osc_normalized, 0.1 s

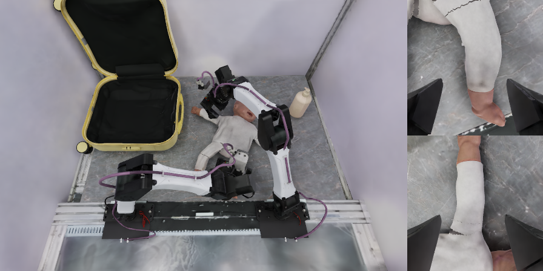R 461 -49 83, 26 49 -83, 87 -49 -2, 87. L 131 -111 76, 70 -29 -65, -38 -92 0, 82. Camera -181 -8 937, 50 1 -86, 0 -100 -1

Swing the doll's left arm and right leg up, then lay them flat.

[-0.043, -0.066, 0.031, 0.017, -0.015, -0.004, -0.99, 0.020, 0.052, 0.014, -0.003, -0.004, 0.001, -0.89]
